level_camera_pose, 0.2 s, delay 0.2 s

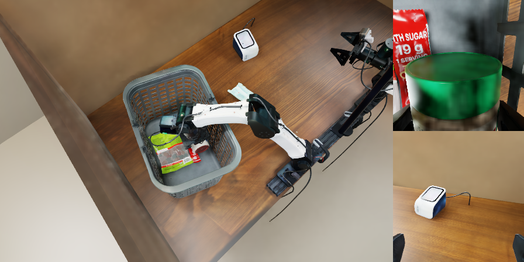R 595 988 922, -81 1 59, 59 -4 81, 101. L 4 1123 536, 16 97 19, 91 -22 35, 65. Camera 1190, 0 89 46, 100 0 0
R649747481419501559559496581101 L501781384516597519591478535065

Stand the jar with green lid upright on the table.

L499771383512597521592481535059
